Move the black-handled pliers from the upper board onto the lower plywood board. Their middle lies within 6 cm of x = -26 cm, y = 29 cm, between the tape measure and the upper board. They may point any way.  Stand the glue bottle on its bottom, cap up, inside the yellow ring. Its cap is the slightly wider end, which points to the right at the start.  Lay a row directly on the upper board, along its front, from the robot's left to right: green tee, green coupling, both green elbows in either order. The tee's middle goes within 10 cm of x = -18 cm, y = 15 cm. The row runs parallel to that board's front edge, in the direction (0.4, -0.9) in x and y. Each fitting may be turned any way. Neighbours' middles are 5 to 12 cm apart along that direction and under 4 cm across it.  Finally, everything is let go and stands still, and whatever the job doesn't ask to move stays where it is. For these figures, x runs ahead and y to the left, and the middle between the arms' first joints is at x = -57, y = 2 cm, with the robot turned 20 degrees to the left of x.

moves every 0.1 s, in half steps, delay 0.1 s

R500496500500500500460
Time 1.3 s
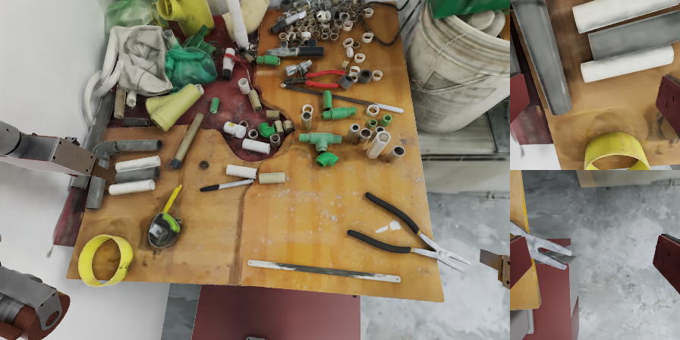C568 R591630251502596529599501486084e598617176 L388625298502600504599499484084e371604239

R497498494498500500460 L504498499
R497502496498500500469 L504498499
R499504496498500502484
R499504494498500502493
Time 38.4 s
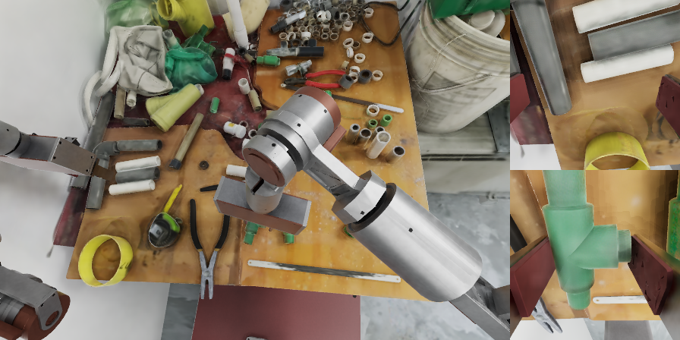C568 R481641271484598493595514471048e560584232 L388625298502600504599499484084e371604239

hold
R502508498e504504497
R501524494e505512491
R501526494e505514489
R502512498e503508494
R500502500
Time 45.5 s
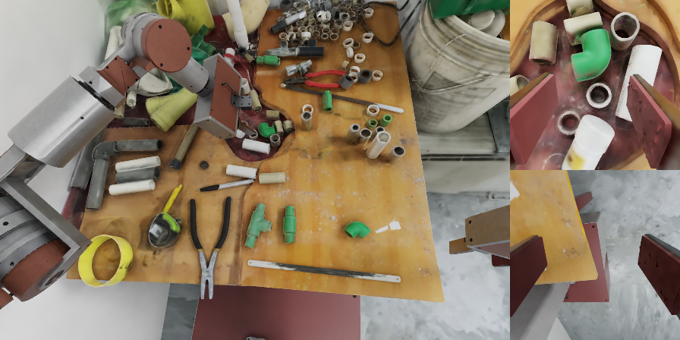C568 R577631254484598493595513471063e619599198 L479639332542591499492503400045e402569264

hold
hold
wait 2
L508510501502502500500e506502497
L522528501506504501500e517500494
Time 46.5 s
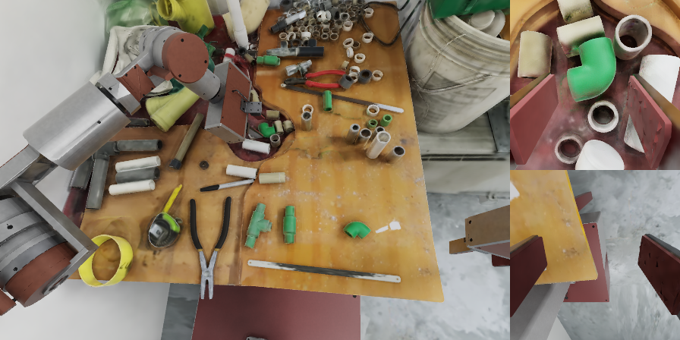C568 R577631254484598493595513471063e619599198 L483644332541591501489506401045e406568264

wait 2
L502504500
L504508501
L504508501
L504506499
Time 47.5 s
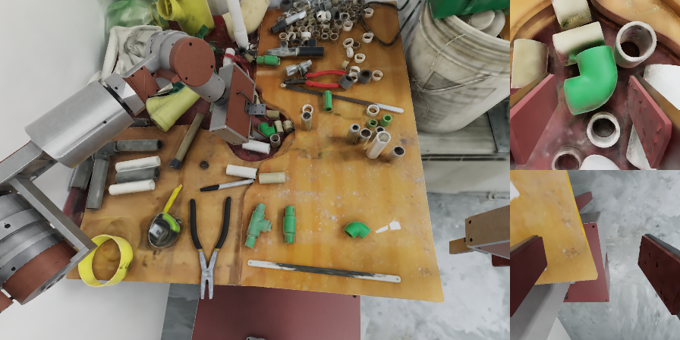C568 R577631254484598493595513471063e619599198 L485647332542591501489506401045e407565265

L502504502
L500504500
L502504500
L502506500
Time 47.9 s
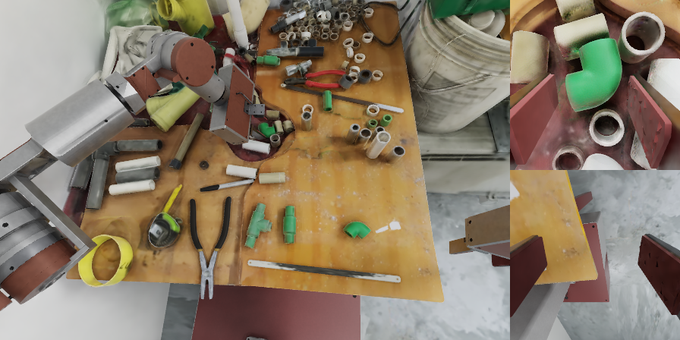C568 R577631254484598493595513471063e619599198 L484648333541591501489506401045e408564265

L502506500e493494507
L502504500e493490507
L500502502
L500504502
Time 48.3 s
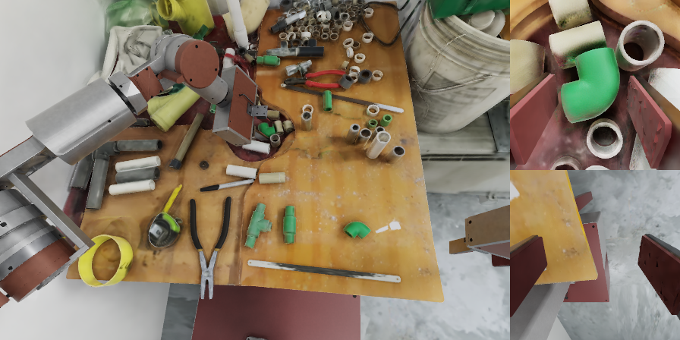C568 R577631254484598493595513471063e619599198 L485649333542591501489506401045e408563266

L502504500
L502504500
hold
hold
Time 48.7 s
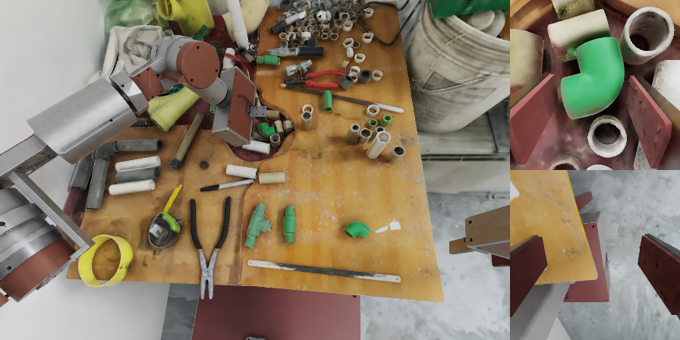C568 R577631254484598493595513471063e619599198 L485650333541591501489506401045e409562266

hold
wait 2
L500500500500500500494
L500500500500500500494
L500500500500500500488
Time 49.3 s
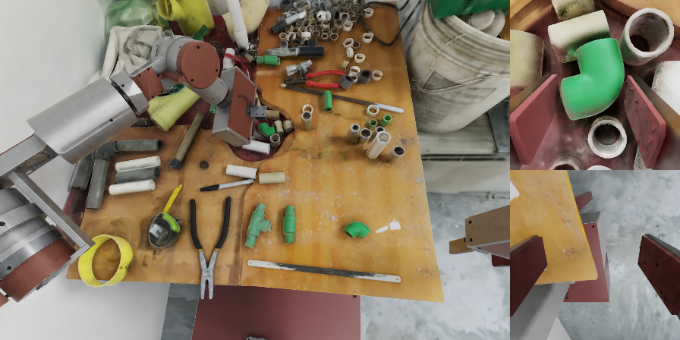C568 R577631254484598493595513471063e619599198 L485650333541591501489506401040e409562266

L500500500500500500488
L500500500500500500488
L500500500500500500494
L500500500500500500494
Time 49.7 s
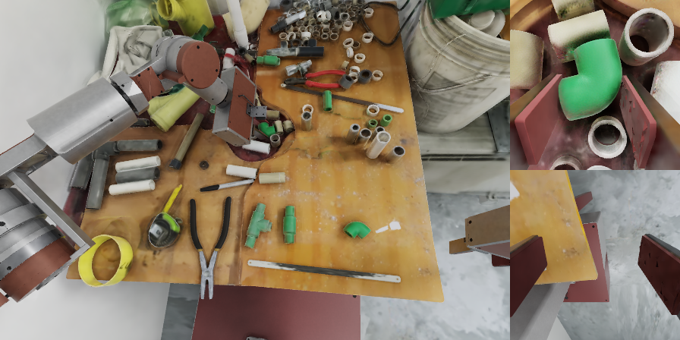C568 R577631254484598493595513471063e619599198 L485650333541591501489506401036e409562266

L496488503500500500494
L494476503500500500504
L494474503
L493476505
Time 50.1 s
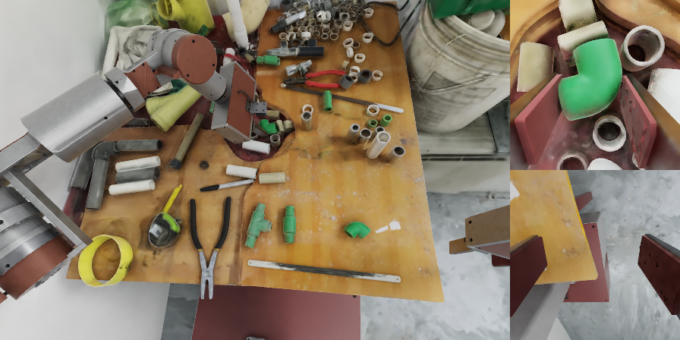C568 R577631254484598493595513471063e619599198 L485645333542591502489507401036e407562266

L494484503
L494484503e479496509
L492478503
L493474505
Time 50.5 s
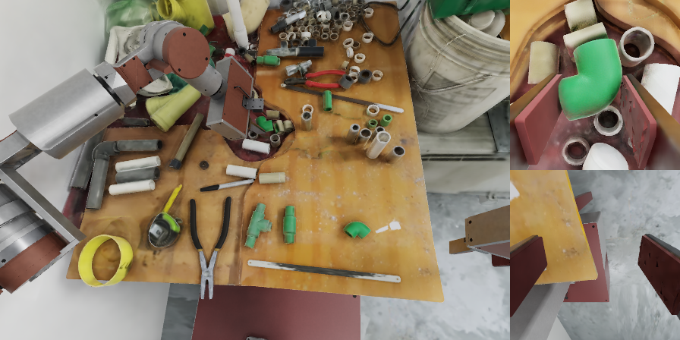C568 R577631254484598493595513471063e619599198 L484641334542591501489507401036e404562268

L493474505
L494482503
L496494501
hold
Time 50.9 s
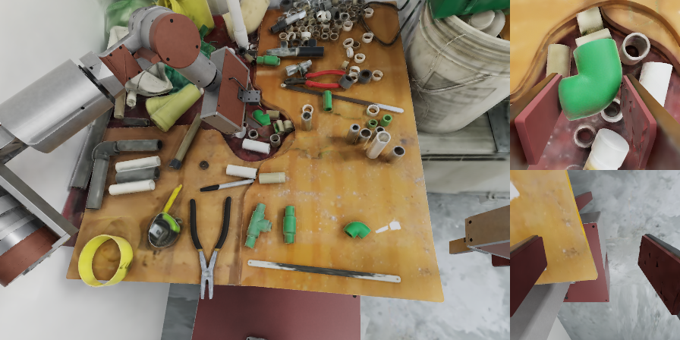C568 R577631254484598493595513471063e619599198 L483637335542591502489507401036e402561269

hold
hold
L528502466500512500500e507510495
L592500376500542502500e532528480
L643494277498572502500e557542462
